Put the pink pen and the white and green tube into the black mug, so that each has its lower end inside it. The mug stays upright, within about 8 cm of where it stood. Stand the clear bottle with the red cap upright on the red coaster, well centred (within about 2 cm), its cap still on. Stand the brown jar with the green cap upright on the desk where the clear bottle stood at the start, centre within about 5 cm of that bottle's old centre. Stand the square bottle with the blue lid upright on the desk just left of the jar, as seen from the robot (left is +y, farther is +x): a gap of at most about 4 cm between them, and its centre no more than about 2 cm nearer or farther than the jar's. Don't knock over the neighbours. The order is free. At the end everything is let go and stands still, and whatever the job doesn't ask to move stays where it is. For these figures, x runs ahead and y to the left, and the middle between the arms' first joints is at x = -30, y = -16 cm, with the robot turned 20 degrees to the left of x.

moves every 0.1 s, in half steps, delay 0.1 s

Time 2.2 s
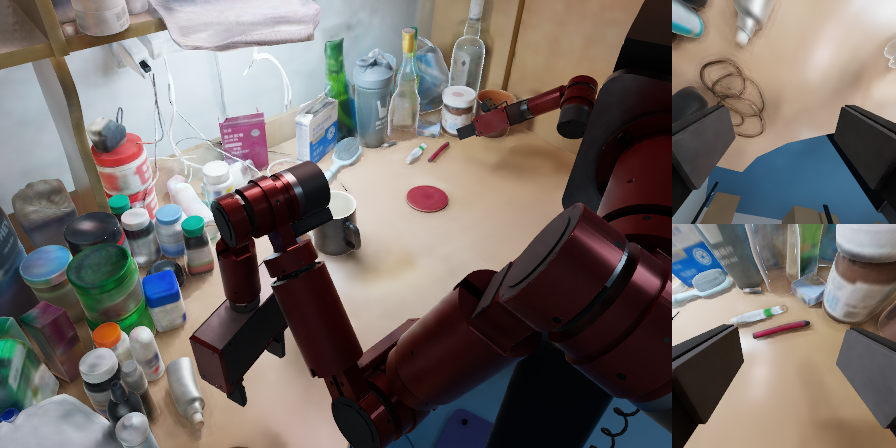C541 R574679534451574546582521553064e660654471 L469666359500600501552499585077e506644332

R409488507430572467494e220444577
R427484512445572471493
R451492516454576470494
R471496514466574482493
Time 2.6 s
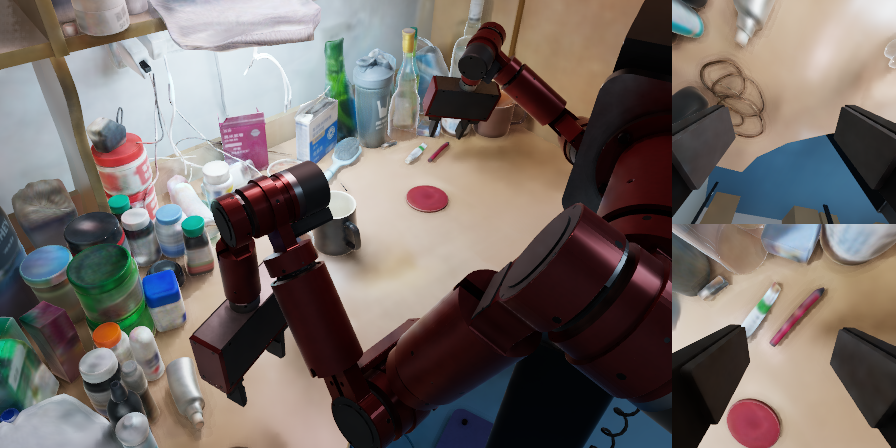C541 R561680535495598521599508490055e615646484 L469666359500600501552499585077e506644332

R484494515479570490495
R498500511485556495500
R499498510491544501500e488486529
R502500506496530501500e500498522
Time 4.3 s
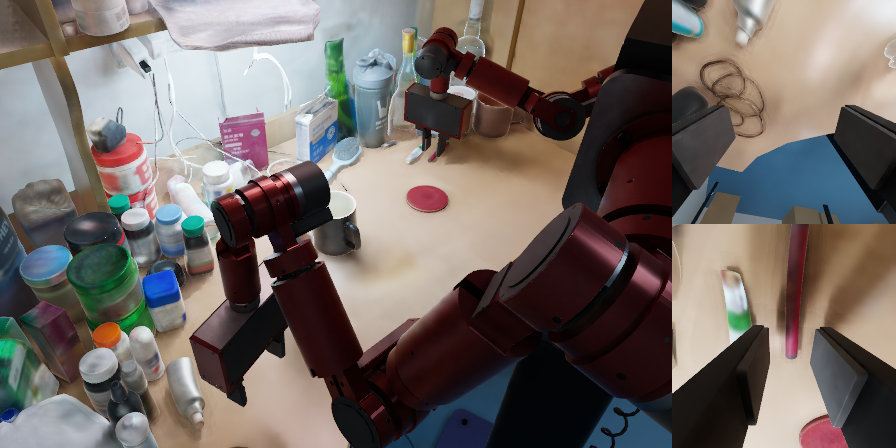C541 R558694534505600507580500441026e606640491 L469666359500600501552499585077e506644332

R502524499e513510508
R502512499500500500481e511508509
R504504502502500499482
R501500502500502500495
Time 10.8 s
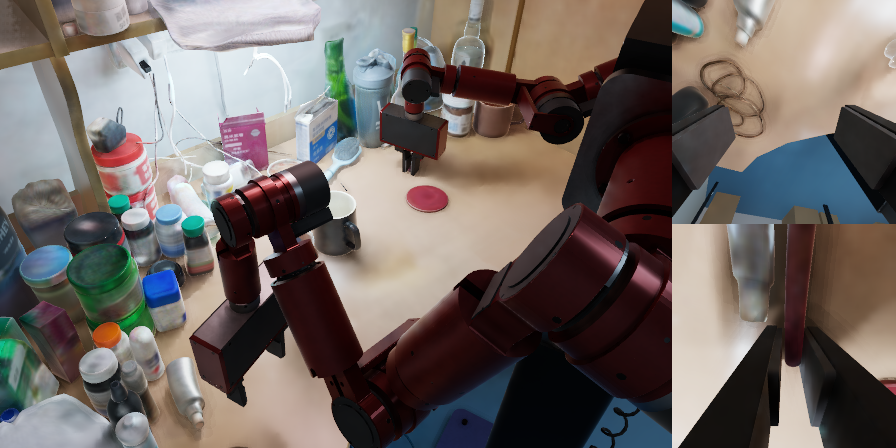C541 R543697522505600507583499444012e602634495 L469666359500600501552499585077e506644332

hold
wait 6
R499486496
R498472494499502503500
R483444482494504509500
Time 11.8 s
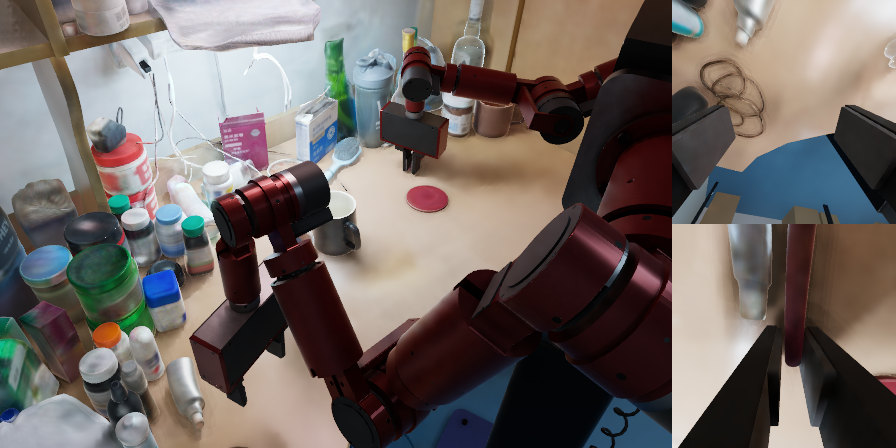C541 R543694521505600507583500444012e601634494 L469666359500600501552499585077e506644332

R474424472489506512500
R443414456476514525500
R418414441463522539500
R405416436458524545500
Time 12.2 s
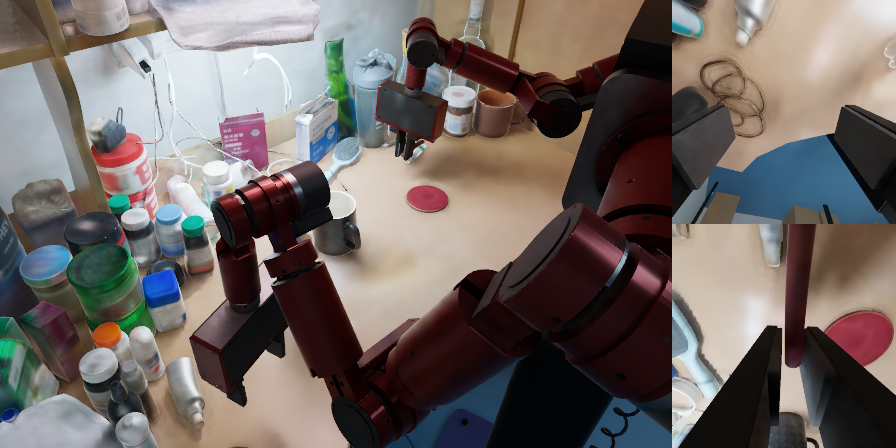C541 R532677512487599489576503435012e599632493 L469666359500600501552499585077e506644332

R400420432456524546500e496498498
R406422433458524545500e503506493
R413428440459524544500
R429442446465520535500
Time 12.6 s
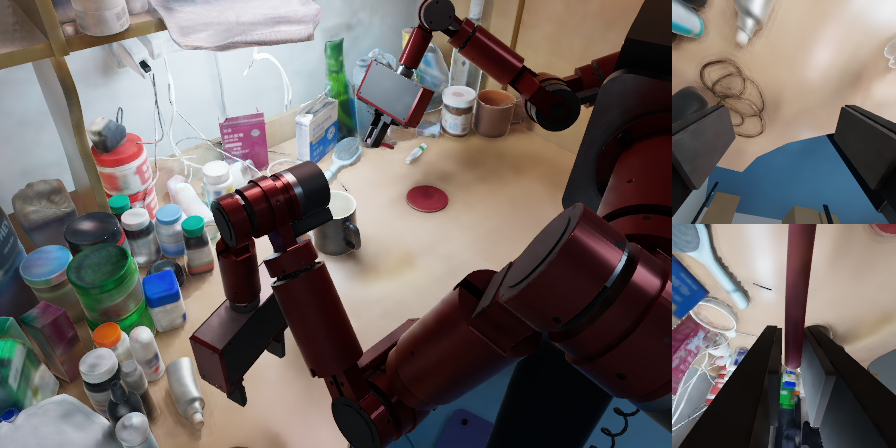C541 R511660498450580466561504421012e599631491 L469666359500600501552499585077e506644332

R444454455472514526500
R463468469480510518500e509512499
R479482483491506511500e511512509
R493496497
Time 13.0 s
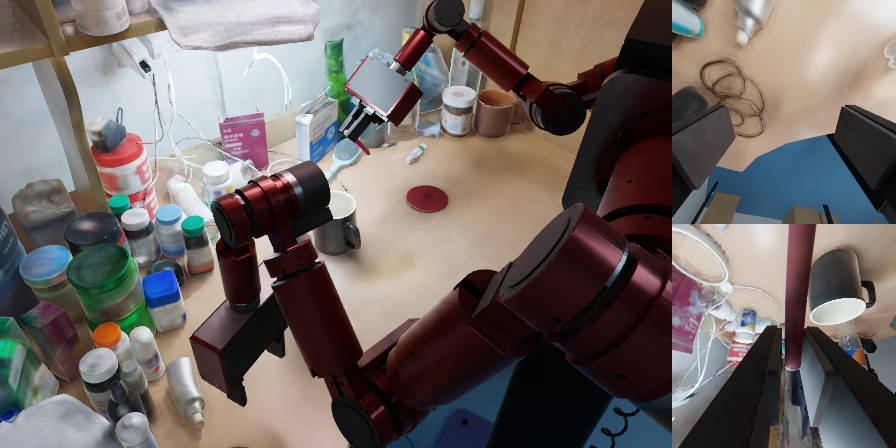C541 R502653491437566460554500416012e600633489 L469666359500600501552499585077e506644332

R499500498
hold
hold
R495498489498500501500
R490496478496500505500
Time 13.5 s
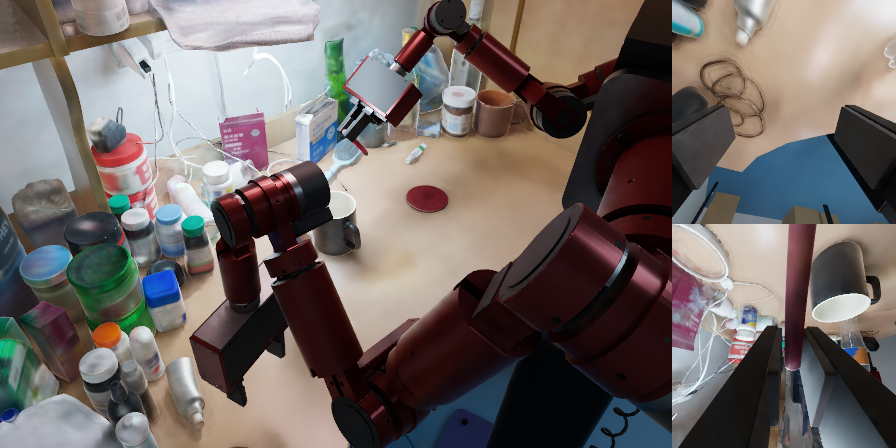C541 R501653490436565460553500415012e601634488 L469666359500600501552499585077e506644332

R480492451494500509500
R472488428492500513500e512512478
R467486407489498517500e516512473
R465490403489498517500
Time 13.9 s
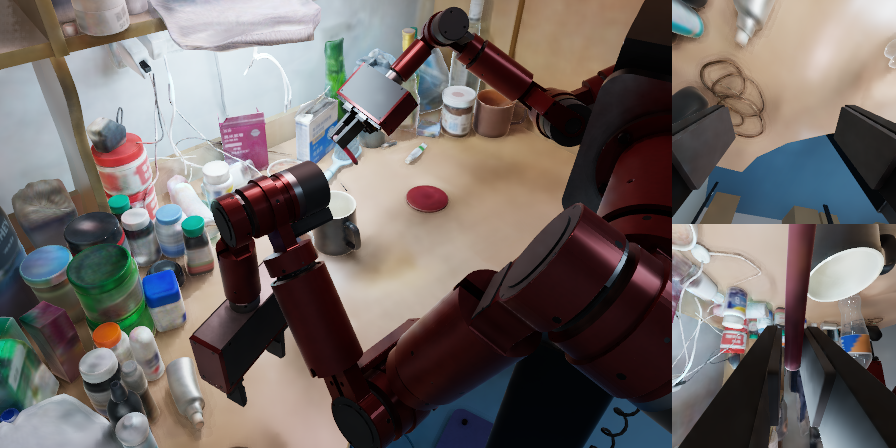C541 R495650477430556456553500415012e602635483 L469666359500600501552499585077e506644332

R465486403488498515500
R468486411490500514500
R479502432493500512500e516510487
R490518449494498509500e519518504
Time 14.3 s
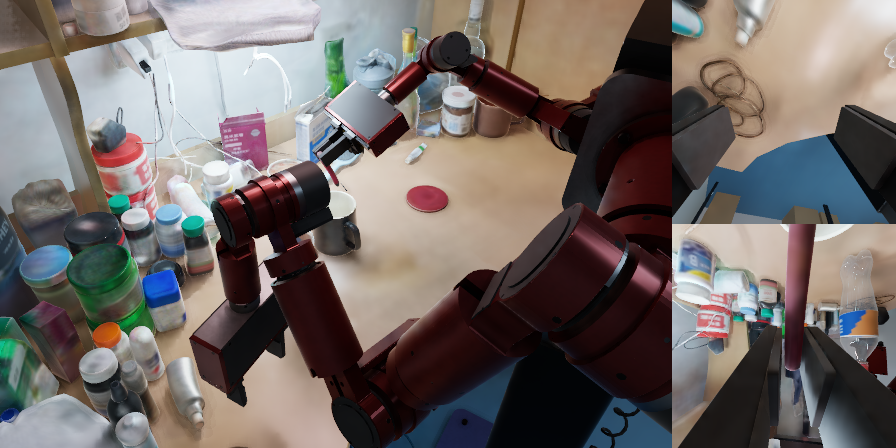C541 R488647459424544452553500415012e605637476 L469666359500600501552499585077e506644332

R506548484
R517562501
R521568510
R522568512e530528521
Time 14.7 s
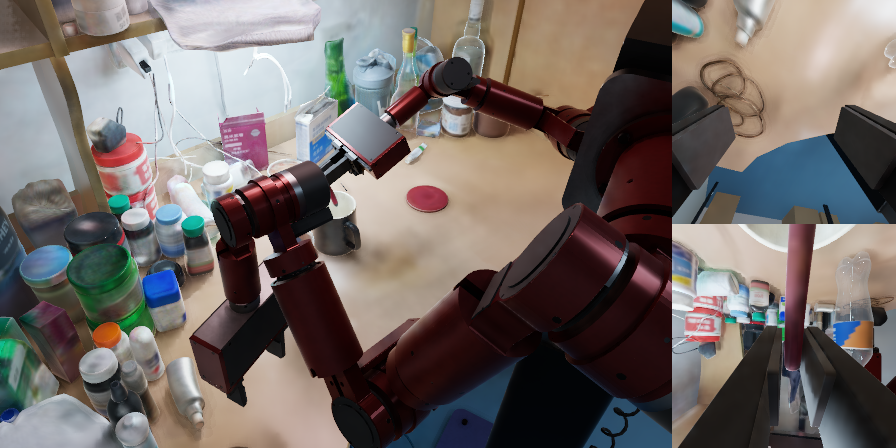C541 R491658457424542451554500416012e610641477 L469666359500600501552499585077e506644332

R520566513e529528526
R520568516
R514548510
R511530505
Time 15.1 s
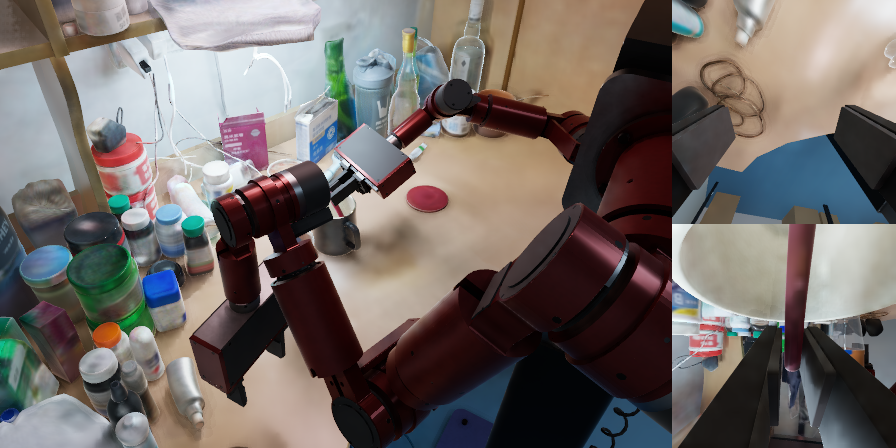C541 R494670460424543451554500416012e614645480 L469666359500600501552499585077e506644332

R505514504
R501504502e505504511
Re502502511
hold
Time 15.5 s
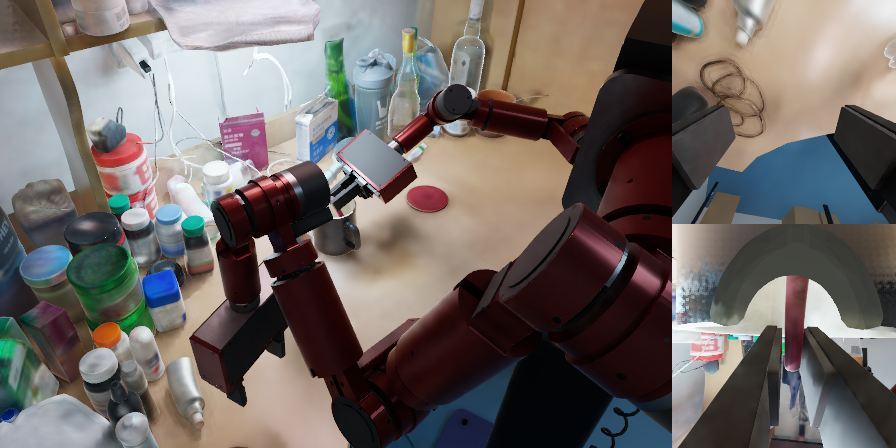C541 R495672460424543451554500416012e615646480 L469666359500600501552499585077e506644332

hold
hold
R500498500500500500518
R500498500500500500518
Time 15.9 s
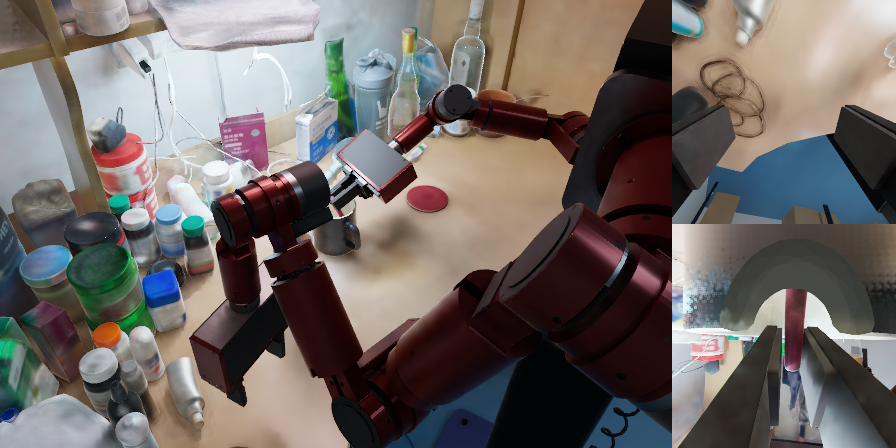C541 R495671460424543451554500416023e615646481 L469666359500600501552499585077e506644332

R500500500500500500506
hold
hold
hold
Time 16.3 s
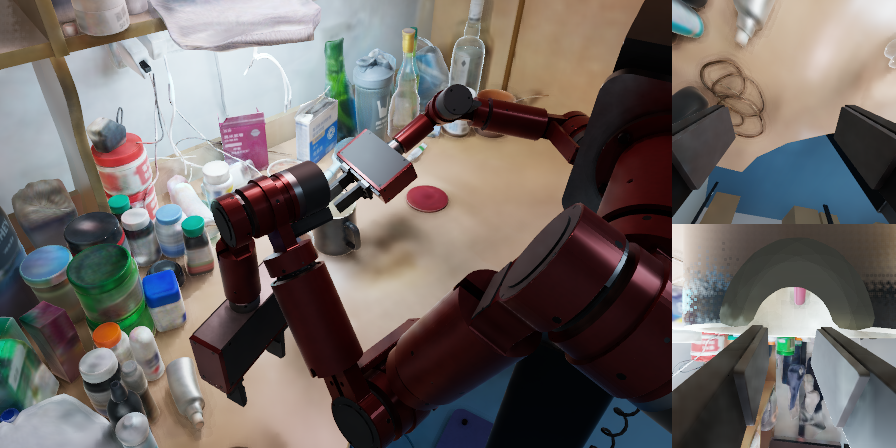C541 R495671460424543451554500416030e615646481 L469666359500600501552499585077e506644332

hold
R505488504
R511478505502500499500
R524460518507498493500
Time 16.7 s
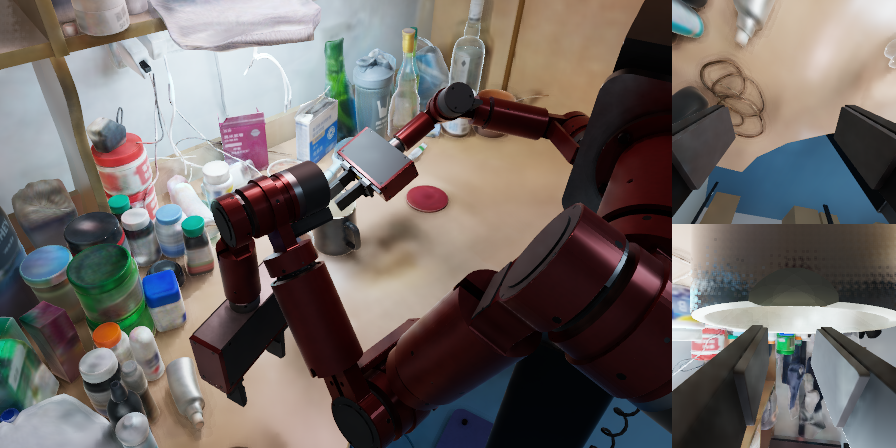C541 R496669461424543452554500416030e615646482 L469666359500600501552499585077e506644332

R536442529511494488500
R551444555523492480505e485490558
R564456575532490472505e473478575
R571478597539486465508
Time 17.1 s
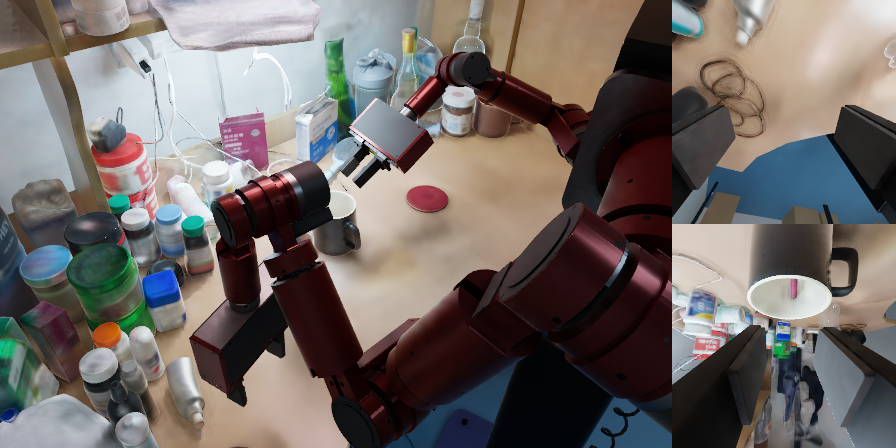C541 R508660471436563455559503420034e612643490 L469666359500600501552499585077e506644332

R573492607540484459506
R571506611540486462505
R568516611537486466500
R568528611535486465500
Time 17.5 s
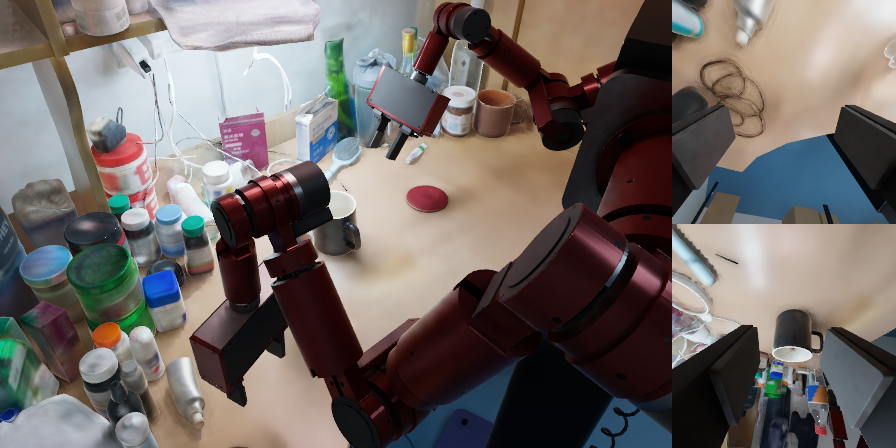C541 R524662493464589471570505429043e606636504 L469666359500600501552499585077e506644332

R565532610531488467500e491476534
R566538607531490470500e499486527
R564542601529490471500
R559544597526490474500
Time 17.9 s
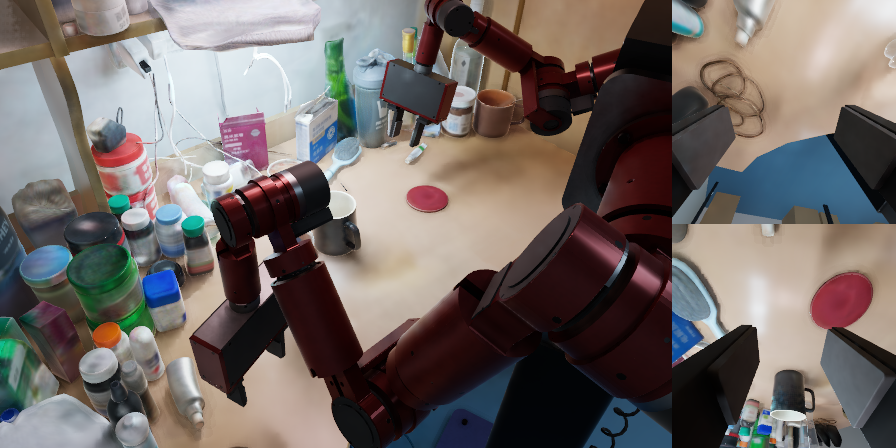C541 R539670515488599491577503437043e606632512 L469666359500600501552499585077e506644332

R555542591522492476500
R547536575518494481500
R538530561515496486500
R525520541509496489500
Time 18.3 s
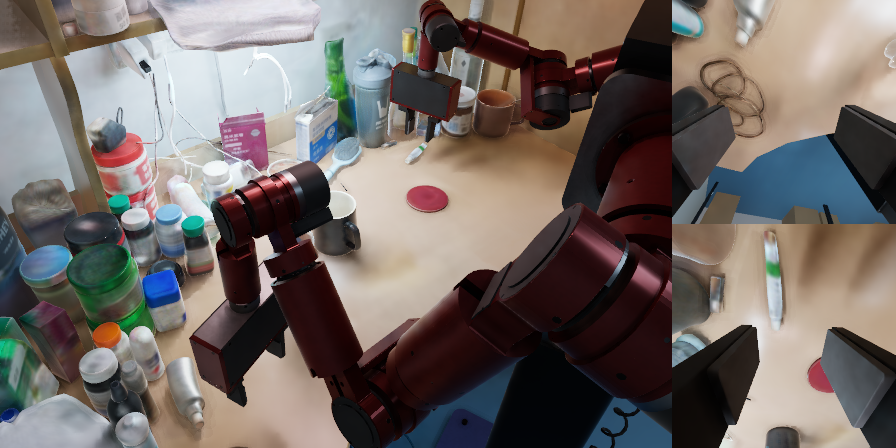C541 R549678531503600504581501441043e608631517 L469666359500600501552499585077e506644332

R517512525506498494500
R507504510e500504493
R502502503e497504492
hold
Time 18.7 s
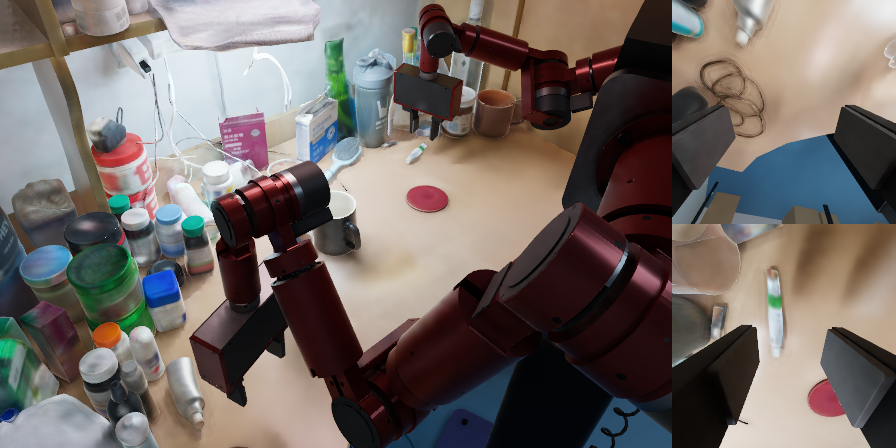C541 R551679535505600507581500442043e609632518 L469666359500600501552499585077e506644332

hold
hold
R493512497
R489522495500498500500
R480544492499496498492
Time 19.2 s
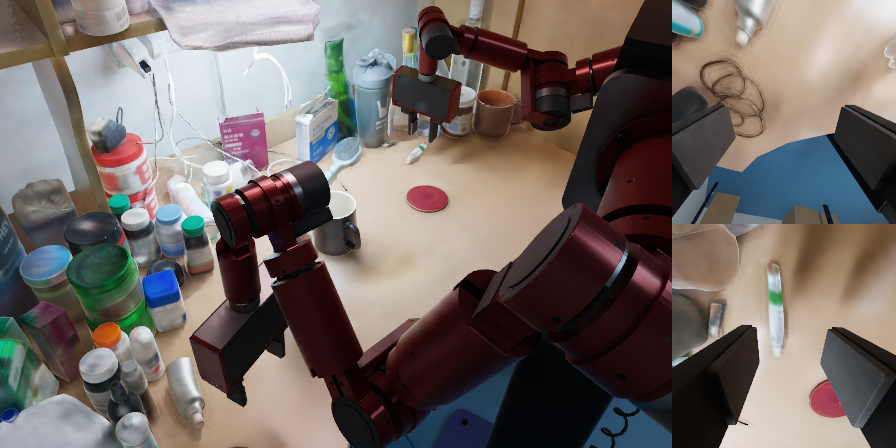C541 R549682534505600507582500442043e608632516 L469666359500600501552499585077e506644332

R471564488500494500492
R477560491502496499493
R488552493501498497495
R496536498
